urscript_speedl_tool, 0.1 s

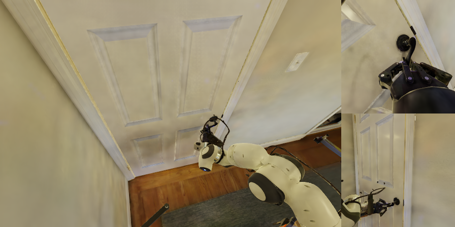R 288 1022 675, 20 10 97, 75 63 -22, 15. Camera 1101, 0 79 62, 100 0 0

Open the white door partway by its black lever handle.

speedl(in_tool([0.022, 0.041, -0.146, -0.23, 0.00, 0.26]), a=5)
rq_move(255)
